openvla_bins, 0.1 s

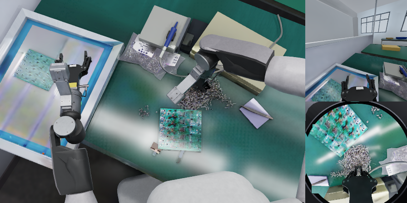R 159 -53 1105, 0 30 96, -64 -74 23, 10. L -252 -144 981, -9 -86 51, 100 -8 4, 70. Camera 1070, 0 -29 -96

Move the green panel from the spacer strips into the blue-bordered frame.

129 134 121 127 130 135 44 128 128 128 128 128 128 255
